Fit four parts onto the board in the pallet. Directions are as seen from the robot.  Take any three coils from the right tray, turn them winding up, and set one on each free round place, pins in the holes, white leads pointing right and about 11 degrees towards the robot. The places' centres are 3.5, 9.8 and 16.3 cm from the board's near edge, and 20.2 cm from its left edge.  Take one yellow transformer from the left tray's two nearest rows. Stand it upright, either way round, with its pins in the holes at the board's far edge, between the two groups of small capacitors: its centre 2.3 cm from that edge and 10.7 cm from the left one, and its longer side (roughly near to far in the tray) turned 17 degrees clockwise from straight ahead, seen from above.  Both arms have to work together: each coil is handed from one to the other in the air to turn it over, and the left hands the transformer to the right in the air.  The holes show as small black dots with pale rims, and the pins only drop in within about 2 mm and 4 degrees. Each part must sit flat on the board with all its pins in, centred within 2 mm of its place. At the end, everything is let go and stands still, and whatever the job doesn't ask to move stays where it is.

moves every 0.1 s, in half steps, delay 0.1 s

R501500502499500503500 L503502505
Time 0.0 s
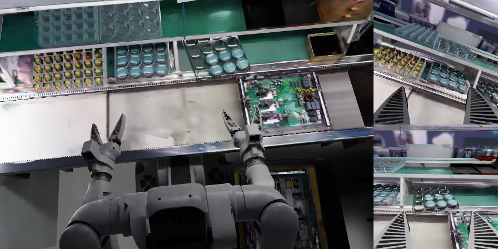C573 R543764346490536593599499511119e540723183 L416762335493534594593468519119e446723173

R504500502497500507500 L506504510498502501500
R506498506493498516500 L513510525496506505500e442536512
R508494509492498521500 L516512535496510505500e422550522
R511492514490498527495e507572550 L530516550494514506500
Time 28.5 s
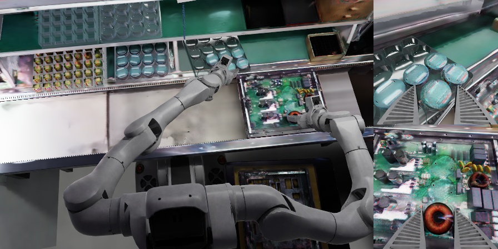C573 R615814356492591541598500519057e612718245 L543807419535567565588500452076e452718312

R499500498
hold
R502502499
hold
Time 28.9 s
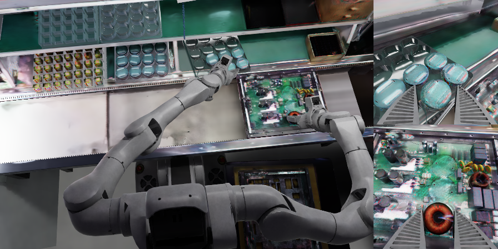C573 R615814356492591541598500519057e612719245 L543807419535567565588500452076e452718312

hold
Re496510498
Re496510498
R496502500
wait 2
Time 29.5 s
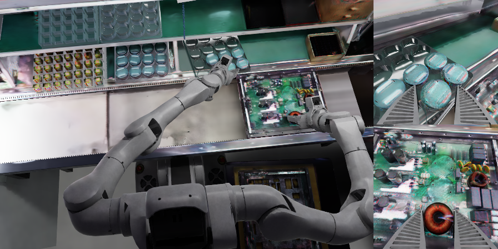C573 R615814356492591541598500519057e612719244 L543807419535567565588500452076e452718312

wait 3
R497500499
hold
hold
R497498499
R496498500
R496498498
hold
R498498501
R501500502
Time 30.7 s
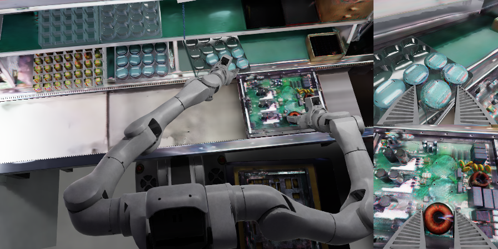C573 R615814355492591541598500519057e611720244 L543807419535567565588500452076e452718312

R501500502
R500502500
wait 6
R501500502
hold
R501498502
hold
hold
hold
hold
R503500501
R503502501
hold
hold
hold
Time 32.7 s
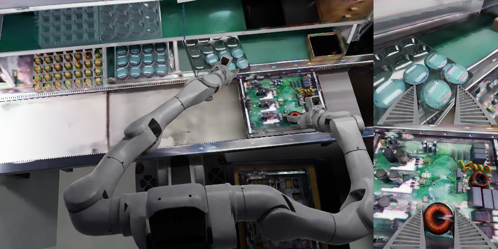C573 R615814356492591541598500519057e611720245 L543807419535567565588500452076e452718312

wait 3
R500502500500500500514 L500500500500500500494
R500502500500500500508 L500500500500500500494
L500500500500500500488
L500500500500500500488
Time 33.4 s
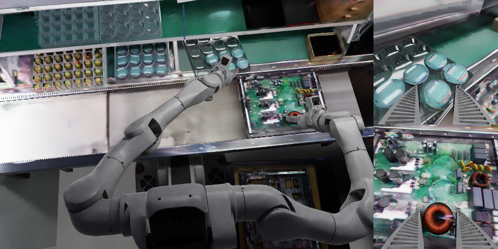C573 R615814356492591541598500519066e611720245 L543807419535567565588500452067e452718312

L500500500500500500488
L500500500500500500488
L500500500500500500488
L500500500500500500494
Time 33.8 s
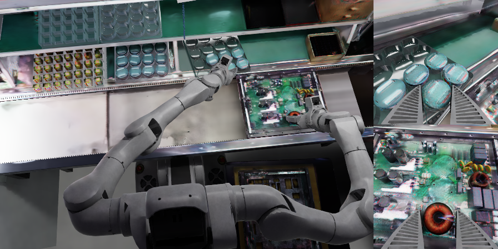C573 R615814356492591541598500519066e611720245 L543807420535567565588500452056e452718312

L500500500500500500494
R500492500 L500494500500500500494
R500482500 L500488500500500500504
R496466498 L500472500
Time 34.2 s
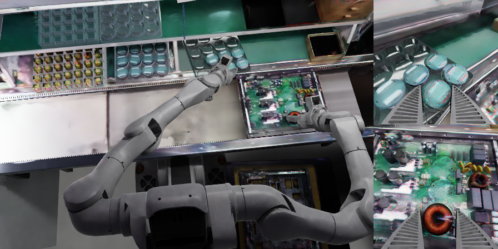C573 R615812357492590542598499519066e612719245 L543806420535567565588501452056e450718313

R492458491498500504500 L500458500
R479458489498504513500 L501448497499502498500
R469464488497506518500 L501444497500502496500
R457474491495508526505 L495454489501504490500
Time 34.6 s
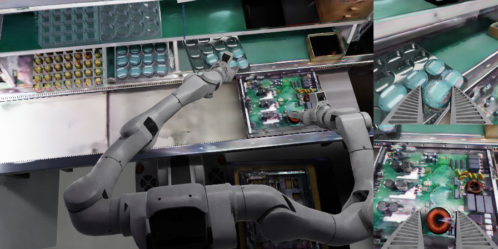C573 R614804356489590542598504517066e612718245 L543798419536567564588499452056e446719313

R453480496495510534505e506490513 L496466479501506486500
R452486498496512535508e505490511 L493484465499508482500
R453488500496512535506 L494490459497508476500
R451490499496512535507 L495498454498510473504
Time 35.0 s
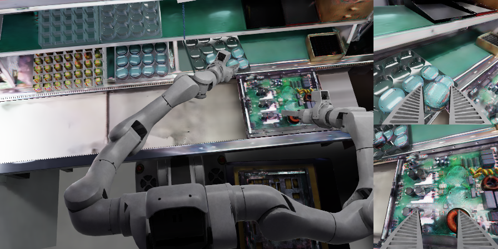C573 R604800356472587541596527510072e612717247 L544791414547562563585489448050e435725311

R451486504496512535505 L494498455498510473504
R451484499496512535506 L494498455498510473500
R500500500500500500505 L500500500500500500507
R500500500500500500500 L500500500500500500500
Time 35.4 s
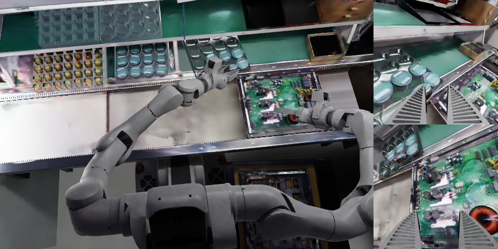C573 R596799356458581541589545503079e612719249 L543790406560555559578476443042e423733306

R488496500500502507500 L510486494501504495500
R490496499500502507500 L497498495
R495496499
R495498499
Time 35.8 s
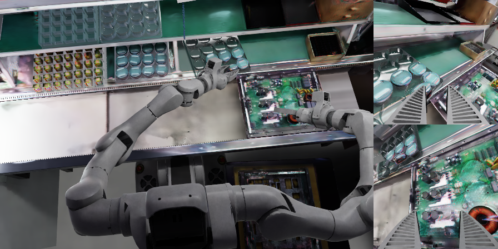C573 R596799356457580542589546502081e612719249 L544790406561554558578475442040e423733306

R495498499
R495498499
R496498498
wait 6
L499502503498496501500
L499502505497492499500
L499506510495486499511
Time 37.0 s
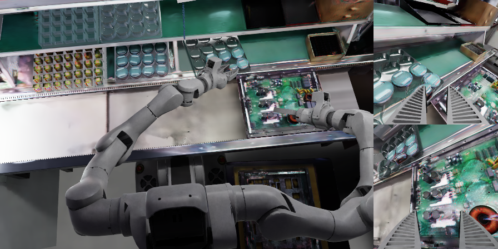C573 R596798356457580542588547502081e612719249 L544789406560554559578475443040e424734305

L498510515493480500511
L500510519492474498518
L502510520491470496512
L502514522488468496513
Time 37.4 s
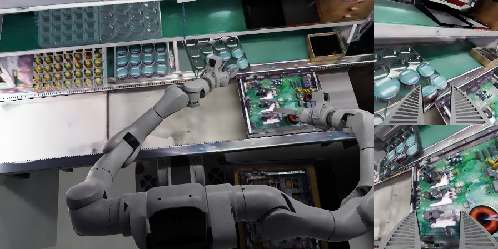C573 R596798356457580542588547502081e612719249 L542791411549556566587471460061e431735304

L503516524488470496508
L503518524489472497507
L502518522492474498500
L502512520495480499500
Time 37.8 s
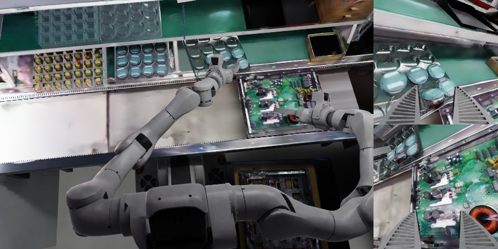C573 R596798356457580542588547502081e612719249 L541795415538560570592467478069e440735304

L501508518495484499500
L498506515496488500500
L498504513497490499500
L497504511498490501500
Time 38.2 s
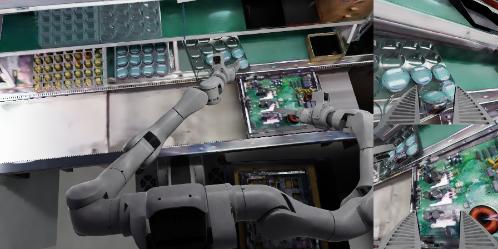C573 R596798356457580542588547502081e612719249 L542797418532562571593465489070e447732304

L497504511498490501500e517474513
L500500507e507476515
L492498514500494500500
L489504513498492501500
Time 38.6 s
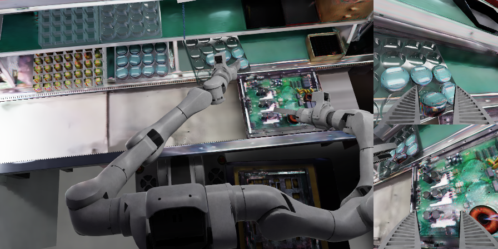C573 R596798356457580542588547502081e612719249 L542798420529563572593465494070e450729306

L497504507
hold
hold
hold
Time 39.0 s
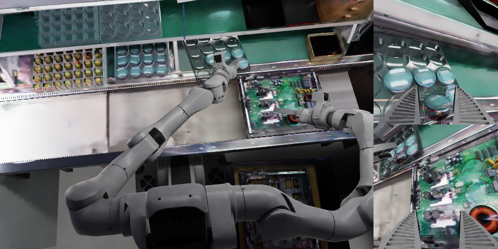C573 R596798356457580542588547502081e612719249 L541799421527563573594465496070e452727307

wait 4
L500502500501500502500
L503506501502502503500
L505510501503504505500
L507508503503504505500
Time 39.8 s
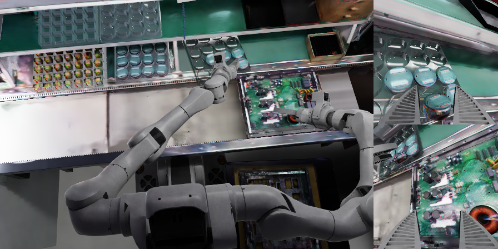C573 R596798356457580542588547502081e612719249 L541800421526564573594466496070e453726307

L507506503503504505500
L507504503503504505500
L505504501505504504496e505482509
L508506502505504504500e508480509
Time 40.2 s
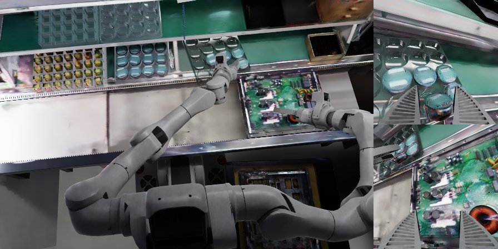C573 R596798356457580542588547502081e612719249 L542801421526563573595469493069e455724307

L494506513503502505500
L500504504
L506502499504504502500
L507506496
